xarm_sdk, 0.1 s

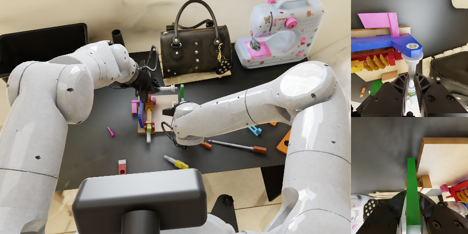R 528 -94 55, 70 -1 -71, 2 100 1, 10. L 585 -9 79, 22 -50 -84, 97 -2 26, 14. Camera 0 -27 856, 51 -4 -86, -7 -100 0
right.set_servo_cartesian([527.9, -94.0, 55.2, 179.5, 44.7, 178.7])
right.set_gripper_position(94)
left.set_servo_cartesian([585.4, -8.6, 78.7, 162.9, 28.4, 80.6])
left.set_gripper_position(129)

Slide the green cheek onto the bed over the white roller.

right.set_servo_cartesian([528.0, -89.2, 55.8, 179.3, 44.8, 178.8])
right.set_gripper_position(0)
left.set_servo_cartesian([585.4, -8.5, 78.7, 163.0, 28.4, 80.6])
left.set_gripper_position(0)
